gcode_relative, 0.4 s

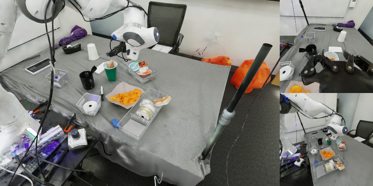R 593 -97 224, 3 87 -49, 100 -2 2, 70. Camera -128 -672 717, 65 34 -68, 46 -89 0

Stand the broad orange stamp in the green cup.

G91 G1 X0.2 Y0.4 Z-0.2 A-0.2 B0.0 C-0.3 S69.8
